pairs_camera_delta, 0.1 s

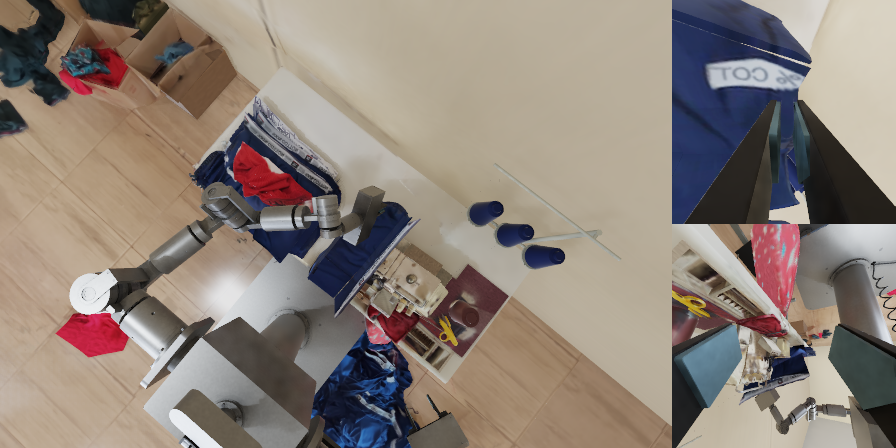R 260 569 1123, -33 -58 74, -89 46 -4, 70. L 134 -51 1087, 52 -25 82, 27 -86 -44, 9. Camera 1308, 0 -11 -99

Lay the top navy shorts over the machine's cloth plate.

R: position x=+0 y=+0 z=+0 grip=+1 | L: position x=+0 y=+2 z=+12 rotation rx=+0.5 ry=-1.1 rz=-0.4 grip=-9
